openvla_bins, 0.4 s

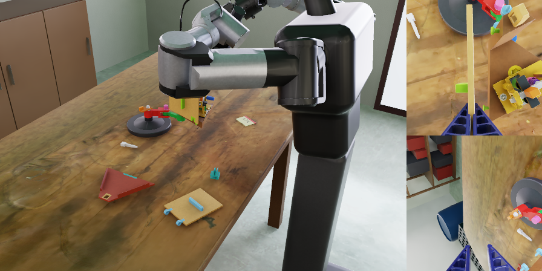R -5 -364 1536, -84 45 30, 53 81 26, 17. L -45 -138 1339, -39 52 76, 68 -40 62, 5. Camera 788, 0 -86 -51

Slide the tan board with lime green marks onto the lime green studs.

128 128 128 128 128 128 41 131 130 137 126 129 132 0
